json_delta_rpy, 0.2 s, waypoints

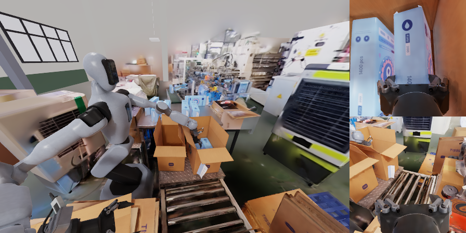R 305 -568 180, 70 39 -60, 50 -87 1, 90. L 707 102 -170, 19 -19 -96, -98 -9 -18, 83. Camera 440 -743 682, 3 88 -47, 100 -3 0

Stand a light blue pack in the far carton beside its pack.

{"left": {"position": {"x": 10.0, "y": -0.3, "z": 60.0}, "rotation": {"roll": 0.1, "pitch": 0.6, "yaw": -0.1}, "grip": 0.93}}
